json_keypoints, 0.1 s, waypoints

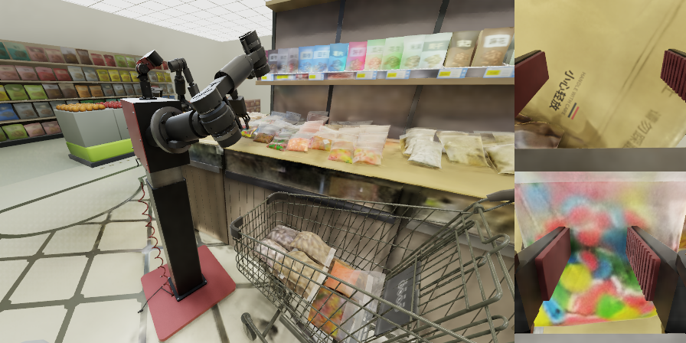R 488 89 100, 42 21 -89, 44 -90 0, 44. L 379 449 151, 28 -3 -96, -65 -74 -17, 86. Camera -266 -973 360, 58 71 -40, 78 -63 0
{"right": {"points": [438.2, 64.7, 206.4, 474.3, 118.1, 100.3, 502.2, 60.6, 100.1]}, "left": {"points": [345.4, 452.7, 265.9, 345.0, 409.9, 142.0, 413.8, 488.1, 159.8]}}

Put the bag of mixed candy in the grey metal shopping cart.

{"right": {"points": [431.1, 45.1, 227.3, 477.0, 79.4, 121.4, 485.7, 61.4, 121.2]}, "left": {"points": [345.4, 452.8, 265.8, 345.0, 410.0, 141.9, 413.8, 488.1, 159.7]}}
